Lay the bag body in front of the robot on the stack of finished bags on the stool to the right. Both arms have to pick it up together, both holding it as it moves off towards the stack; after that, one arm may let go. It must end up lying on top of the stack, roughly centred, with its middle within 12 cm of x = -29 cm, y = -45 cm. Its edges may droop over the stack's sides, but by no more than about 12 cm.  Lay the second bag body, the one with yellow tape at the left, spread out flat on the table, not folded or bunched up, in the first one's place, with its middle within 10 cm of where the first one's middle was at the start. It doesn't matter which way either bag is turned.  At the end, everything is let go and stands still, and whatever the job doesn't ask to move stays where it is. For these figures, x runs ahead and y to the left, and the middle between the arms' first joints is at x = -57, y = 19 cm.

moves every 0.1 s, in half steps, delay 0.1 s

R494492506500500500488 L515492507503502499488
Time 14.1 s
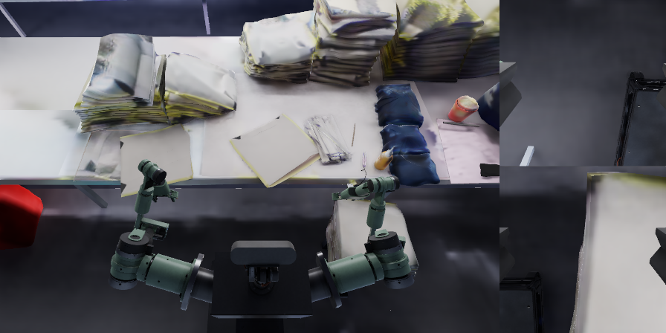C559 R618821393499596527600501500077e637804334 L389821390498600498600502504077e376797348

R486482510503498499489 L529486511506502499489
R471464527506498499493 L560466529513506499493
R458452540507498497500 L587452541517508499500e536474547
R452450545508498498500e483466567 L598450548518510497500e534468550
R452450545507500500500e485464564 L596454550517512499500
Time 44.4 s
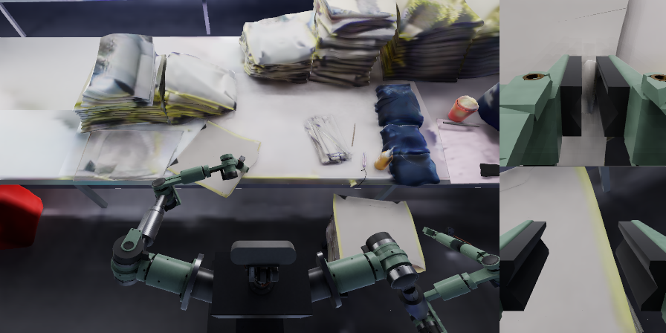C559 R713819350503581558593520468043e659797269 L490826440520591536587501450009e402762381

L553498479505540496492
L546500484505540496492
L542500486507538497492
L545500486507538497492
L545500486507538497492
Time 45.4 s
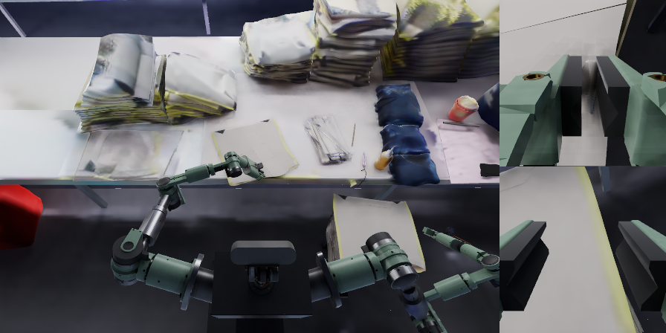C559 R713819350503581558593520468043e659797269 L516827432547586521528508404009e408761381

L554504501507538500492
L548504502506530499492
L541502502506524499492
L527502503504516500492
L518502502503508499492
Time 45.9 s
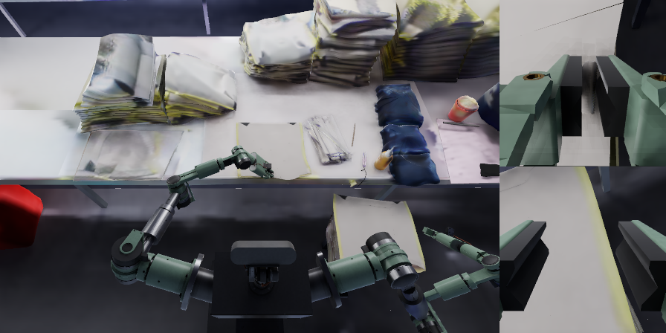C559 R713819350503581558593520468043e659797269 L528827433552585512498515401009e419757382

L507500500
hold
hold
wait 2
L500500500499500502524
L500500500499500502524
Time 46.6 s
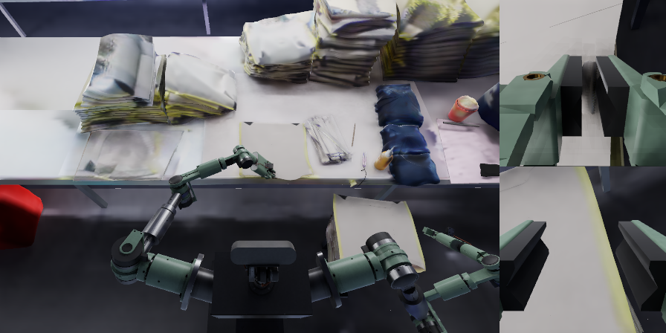C559 R713819350503581558593520468043e659797269 L530827433553584511496516401010e421757382

L500500500500500500520
hold
hold
hold
hold
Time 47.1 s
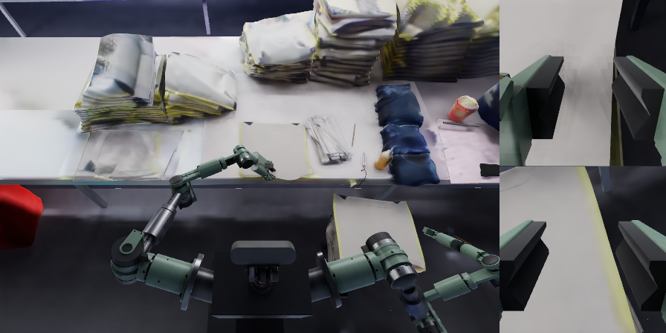C559 R713819350503581558593520468043e659797269 L531827433553584511496516401031e421757382

L502498501500500500514
L500496500500500500514
L499484497500502500510
L499474497
L494446491
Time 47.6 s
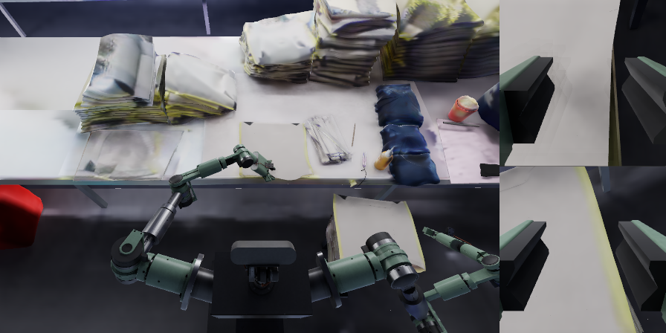C559 R713819350503581558593520468043e659797269 L530826433552585511495516401043e421756382

L488424485
L479422477
L471430467
L470448469
L473460471
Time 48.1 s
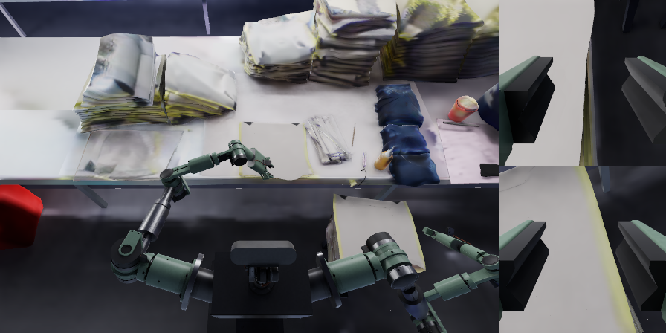C559 R713819350503581558593520468043e659797269 L525808426552585510495515401043e413750385

L480476480
L489486488e487508499
L493494496e495508497
hold
hold
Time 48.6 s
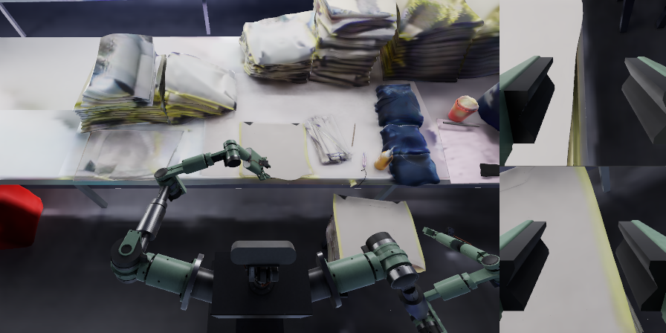C559 R713819350503581558593520468043e659797269 L522802422552584511495516401043e408749386

hold
hold
hold
hold
hold
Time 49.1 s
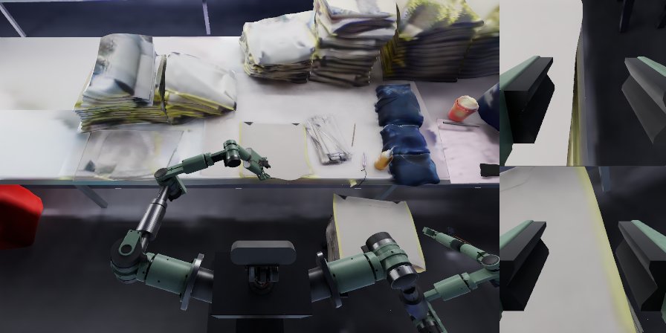C559 R713819350503581558593520468043e659797269 L522803422552584511495516401043e408749386

hold
hold
hold
hold
hold
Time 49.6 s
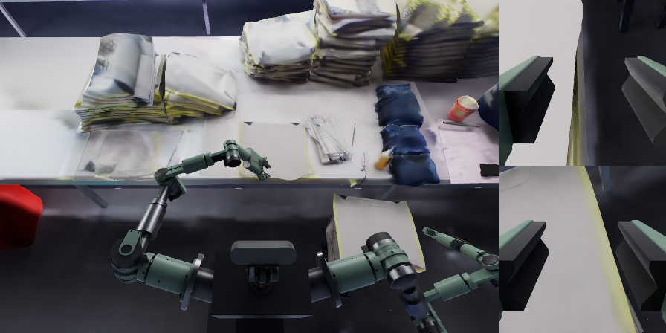C559 R713819350503581558593520468043e659797269 L522803422552584511495516401043e408749386

hold
hold
hold
hold
hold
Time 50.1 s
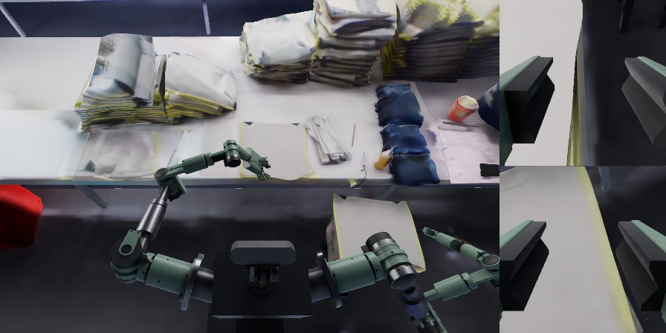C559 R713819350503581558593520468043e659797269 L522803422552584511495516401043e408749386

done
